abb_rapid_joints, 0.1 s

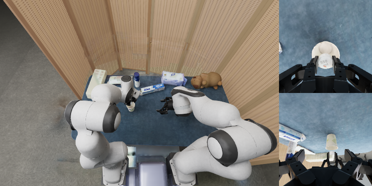R joints 32 -20 -22 -165 85 149 4, 380 -95 188, 31 67 -67, -91 42 0, 85. L joints 13 3 -26 -145 2 148 56, 445 142 126, 0 0 -100, -90 43 0, 29. Camera -128 38 1174, 54 2 -84, 0 -100 -2
T_ROB_R: MoveAbsJ [32.2,-19.5,-22.0,-164.6,85.0,149.1,3.9], vmax, fine, tool0;
T_ROB_R: g_MoveTo 85.0;
T_ROB_L: MoveAbsJ [12.5,2.6,-26.0,-145.4,2.1,147.9,55.5], vmax, fine, tool0;
T_ROB_L: g_MoveTo 29.0;

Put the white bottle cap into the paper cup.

T_ROB_L: MoveAbsJ [12.4,3.0,-26.1,-145.1,2.8,147.7,54.0], vmax, fine, tool0;
T_ROB_L: g_MoveTo 18.8;
